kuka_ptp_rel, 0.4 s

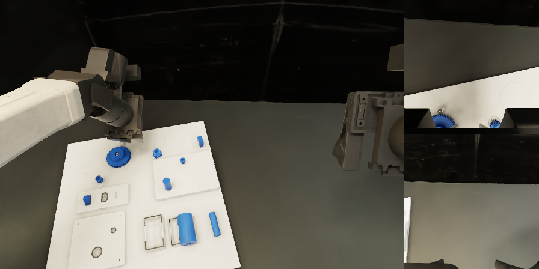R joints 1 72 70 -41 1 1, 336 -250 218, 73 -1 -68, -1 -100 0, 73. L joints -8 119 95 -37 -3 -9, 468 179 61, 48 -3 -88, 1 -100 3, 28. Camera 131 -18 539, 59 5 -80, 3 -100 -3

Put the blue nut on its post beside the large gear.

L: PTP_REL {A1 0.01, A2 0.10, A3 0.07, A4 -0.07, A5 0.00, A6 0.01}
L: GRIP(28.3)
